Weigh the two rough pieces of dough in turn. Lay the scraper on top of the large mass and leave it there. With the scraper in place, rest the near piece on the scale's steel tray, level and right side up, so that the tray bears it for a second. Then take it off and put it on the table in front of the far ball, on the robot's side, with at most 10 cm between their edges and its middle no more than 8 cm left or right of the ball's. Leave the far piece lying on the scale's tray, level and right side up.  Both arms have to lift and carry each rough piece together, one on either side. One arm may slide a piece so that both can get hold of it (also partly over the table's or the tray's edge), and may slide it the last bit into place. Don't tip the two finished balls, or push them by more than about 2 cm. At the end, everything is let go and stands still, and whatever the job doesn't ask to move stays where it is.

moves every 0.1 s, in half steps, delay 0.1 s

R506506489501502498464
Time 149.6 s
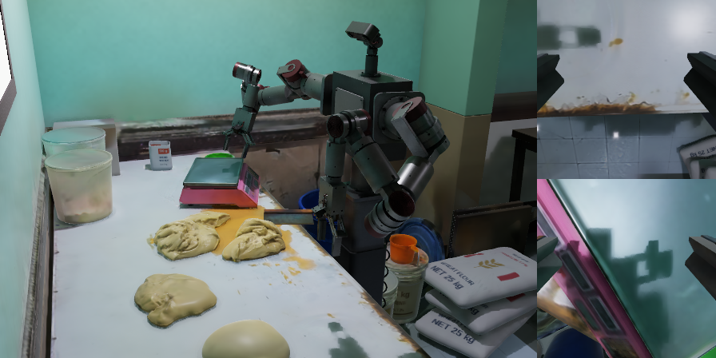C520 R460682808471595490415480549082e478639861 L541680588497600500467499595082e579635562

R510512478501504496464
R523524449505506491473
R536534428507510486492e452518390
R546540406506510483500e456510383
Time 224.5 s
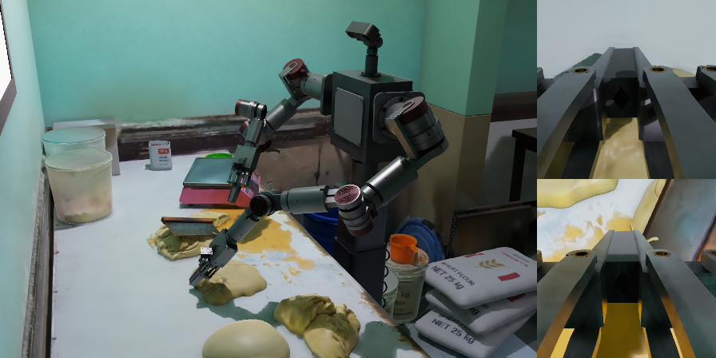C520 R465691705471579447413501549000e490662800 L441724621441579515482468593000e555642591

L507504509
L505502508
hold
hold
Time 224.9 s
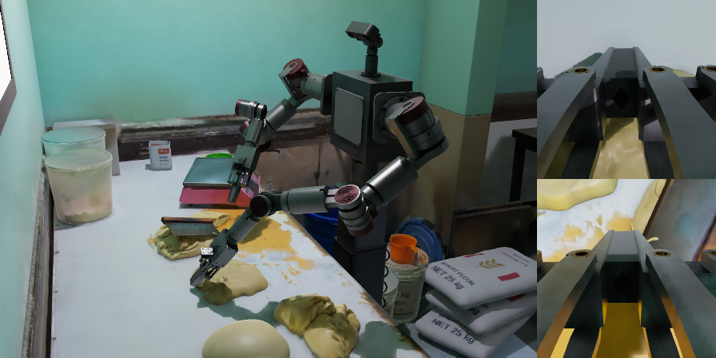C520 R465691705471579447413501549000e490662800 L441724621441579516482468593000e554642591

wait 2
L498490499
L496480499
L491464495
L486450493
L486454493
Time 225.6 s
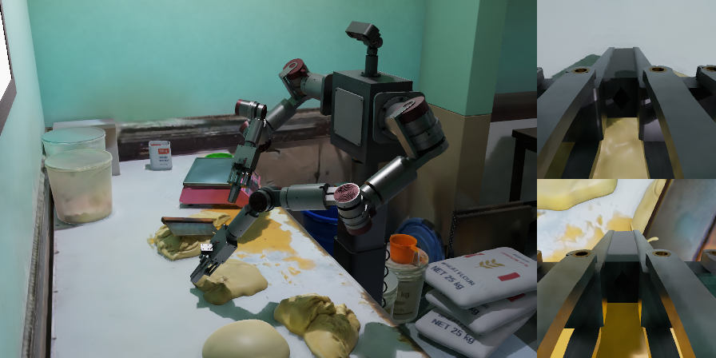C520 R465691705471579447413501549000e490662800 L440719621442580516482469593000e554640590

L489468494
L495484496
L498496499
hold
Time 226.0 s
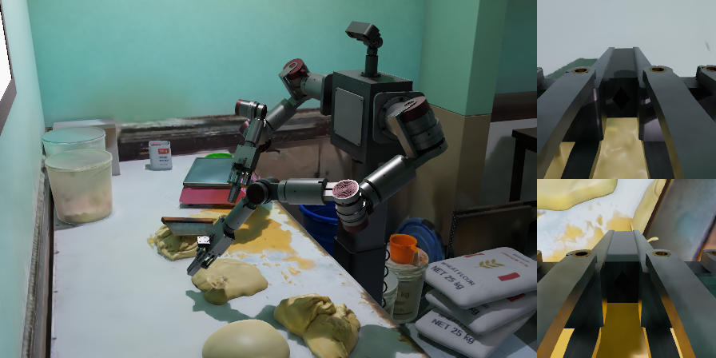C520 R465691705471579447413501549000e490662800 L439715621442580516482468593000e553638588

hold
R497508490 L509498493498506499500
R493514478 L519496484496512499500
R489530455497498501500 L539496463491524496500
R483540436 L557494451486536497500
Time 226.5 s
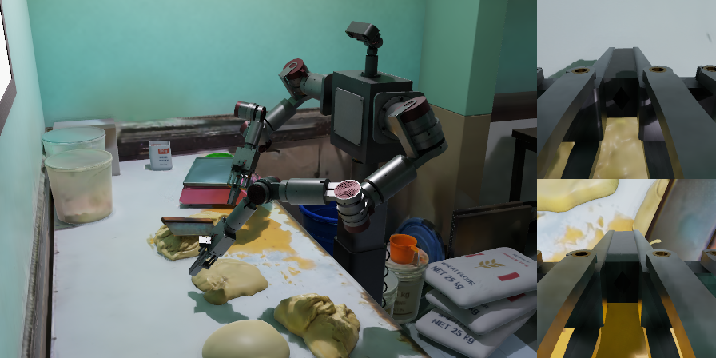C520 R464694700471579446413501549000e491662798 L444714618445581519494473596000e555637584

R478554421 L572492433484544498500
R477558408497498501500 L581490426479550499500
R481552414497496503500 L583492422479550499500
R482548423 L585490423480552501500
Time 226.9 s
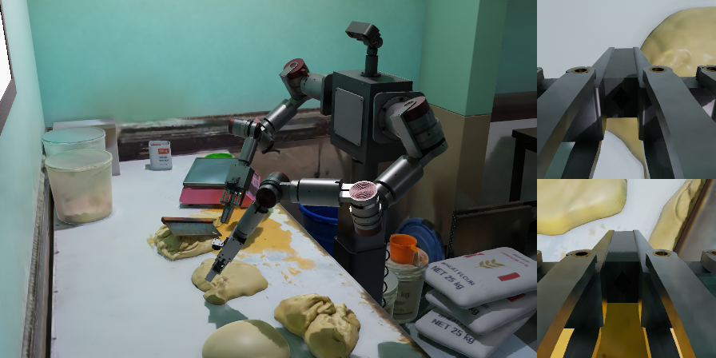C520 R459706683471578445412501548000e494661792 L460712604454585526532489594000e564633572

R488530446 L575492430484544503500
R494516464497498501500 L566494439486536503500
R498506482e515502489 L546496457490524503500
R500502496e515506495 L530498471495514502500
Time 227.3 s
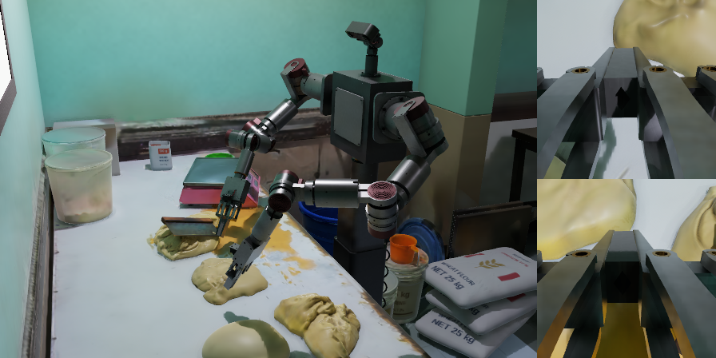C520 R456711675470577444412500547000e496659786 L473711592460587529557499582000e571630565

L516500487497508501500
L504500495
hold
hold
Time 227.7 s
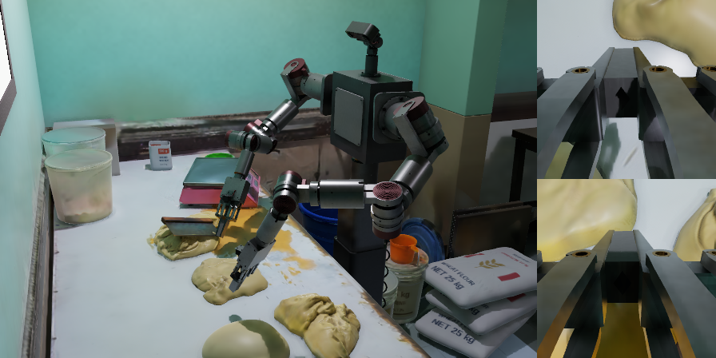C520 R457710675471577443412501547000e497659786 L475711591460587529560500580000e573630563

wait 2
R502512494 L499514508
R504524489 L500526517
R506546483 L500548523
R508560479 L499566525
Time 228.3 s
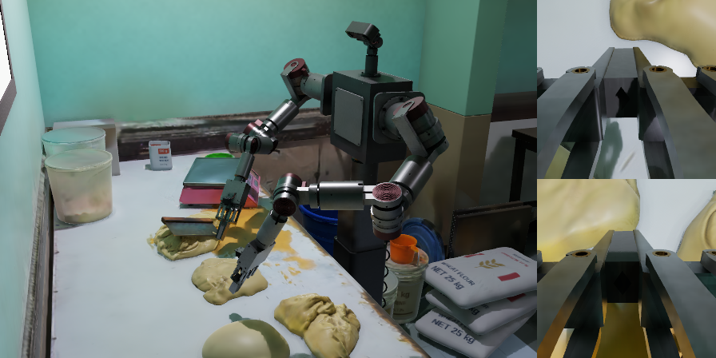C520 R457715673470577443412501547000e498659784 L474715593460587530560500580000e573632564

R508552479 L501558526
R508540479 L499544525
R506526483 L497530520
R505516487 L497520518
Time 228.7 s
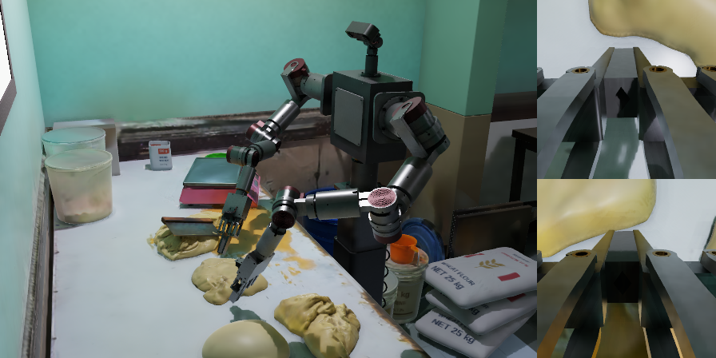C520 R459725669471577443412501547000e501659782 L474725598460587530560500580000e572636567

R502510490 L498510516
R501506492 L497506518
R501502496 L495502519
L495498519
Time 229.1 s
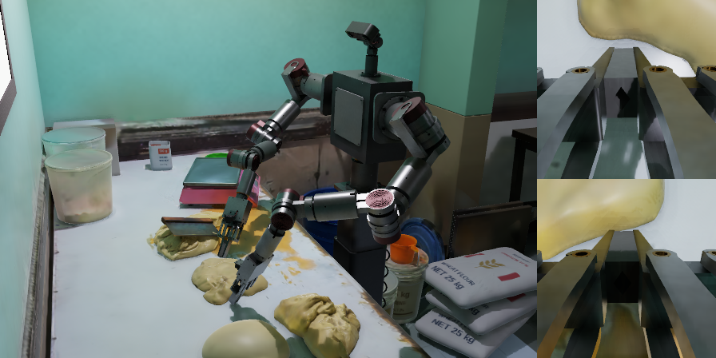C520 R459727668471577443412501547000e502659781 L474727600460587529560501580000e571637569

L496498518
L496498516
L496498509
L498498506
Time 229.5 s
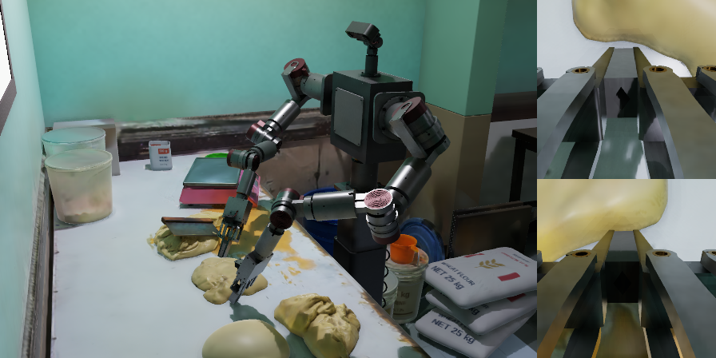C520 R459727668471577444412501547000e502659781 L473727602461588528560501580000e570637569

L500498506
L500500506
L499500504
L499498504
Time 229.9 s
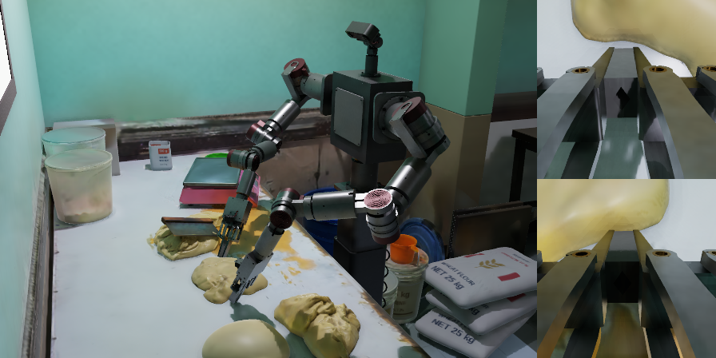C520 R459727668471577444412501547000e502659781 L474727602461588528560501580000e570637569

L499498504
L499498504
L497500507
L498500512
L496498509
L497498507
L498498506
L498498506
L498498506
L498498506
L498498506
L498498506
R500496496 L497498507
R501492492 L496496509
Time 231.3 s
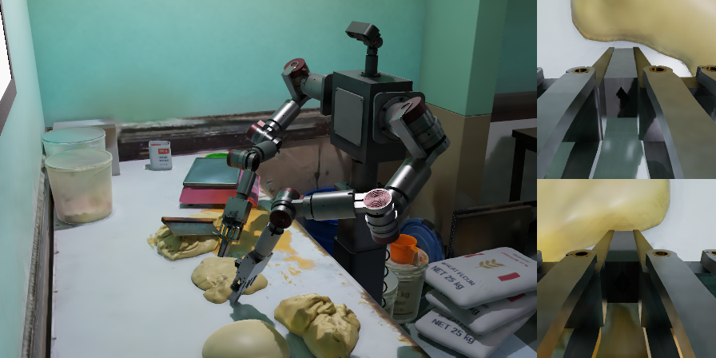C520 R459727668470577444412501547000e502658780 L473728603461588528560501580000e570637570

R500486489 L496492511
R500484487 L493490512
R500478487 L493482512
R503470486 L492476510
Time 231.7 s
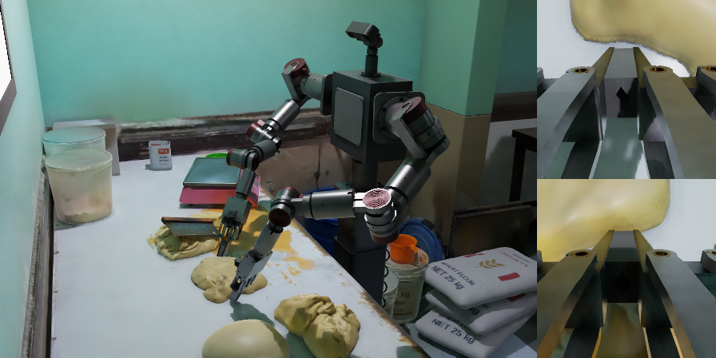C520 R458727669470579446412499547000e501657779 L473726603462588527560501580000e570636569

R504460489 L493468508
R504454489 L495460507
R502462490 L495464507
R502472490 L495474507
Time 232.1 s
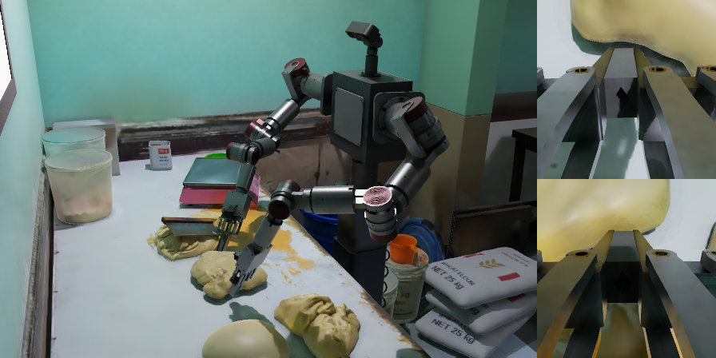C520 R458720668470579446412499547000e500656778 L473721603462588527560501580000e570634568

R503482493 L495484509
R503488493 L495492509
R503492493 L495496509
R504492491 L496496509
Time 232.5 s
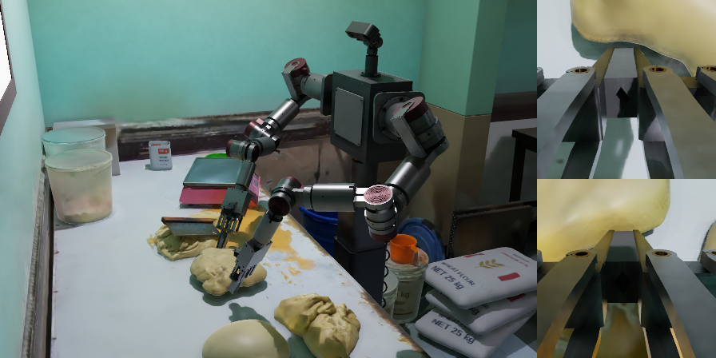C520 R458719668470579446412499547000e500656778 L473719603462588527560501580000e570634568

R504492491 L496494509
R503492493 L496494509
R504492491 L495496509
R504492491 L495496509
R503482497 L496486518503500503500
R504472501499500497500 L495476524
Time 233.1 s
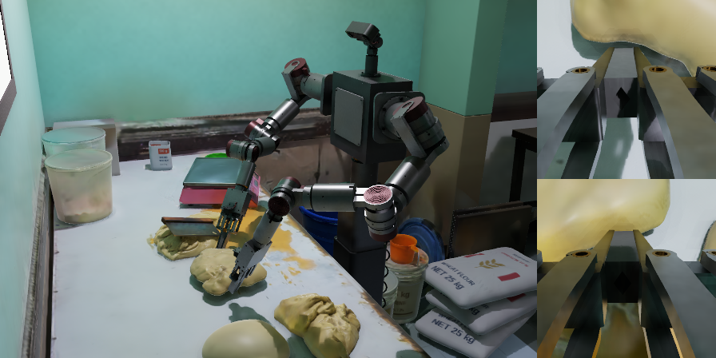C520 R458718669470579446412499547000e499655779 L473719603461588527559501580000e570633568

R503456516501500496500 L495456537504500506500
R503440527503500497500 L492438548506500507500
R500426534503500497500 L493426553505502508500
R500420539503498497500 L493420557505502508500
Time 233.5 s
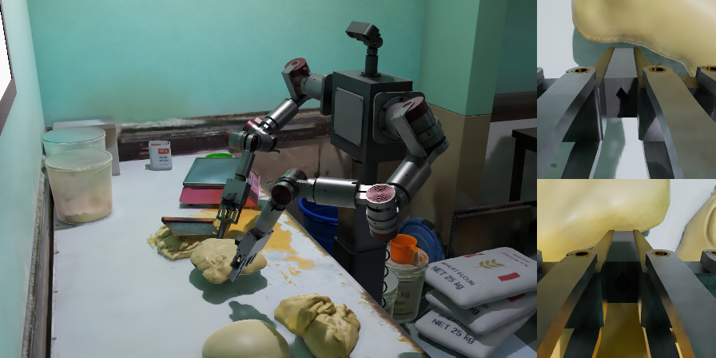C520 R458709676472582450412499548000e496655780 L473709611458586529559501581000e570632566

R498428546 L494430562506502507500
R497434552501500498500e488500515 L493436570506502507500
R498454563e495512524 L492454583504502506500
R499470572 L491468593502504505500
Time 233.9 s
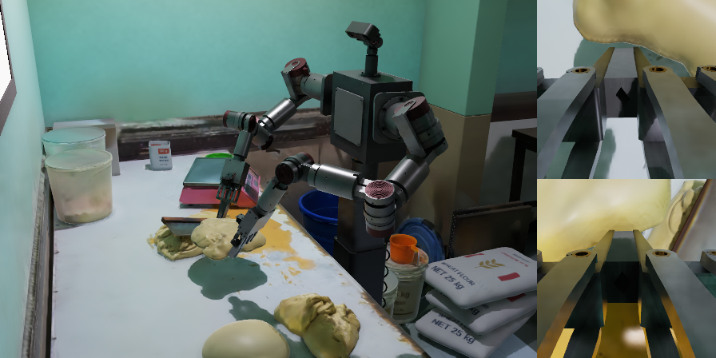C520 R457696688473583452412499548000e492655785 L472697623455584530558501582000e567630567

R498484580 L492478602
R496488584 L493480604
R498490585 L493482604
R496490586 L493482604501506503500
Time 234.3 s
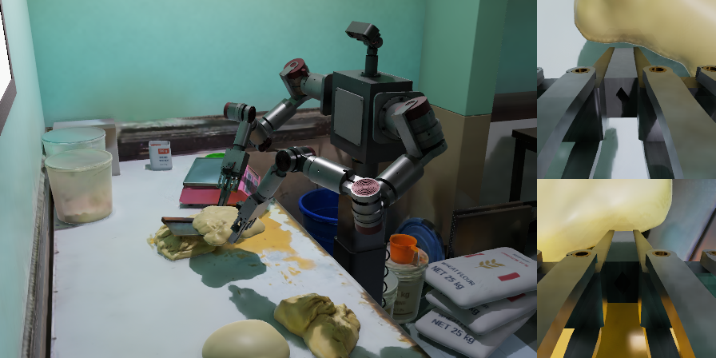C520 R456693706473583452412499548000e490660797 L471695641455584530558502581000e560631574

R496490586 L492480606503510503500
R496488586 L492480606504512501500e457506559
R496488584 L494480602504512501500e458504561
R496488586 L494480607504514501500
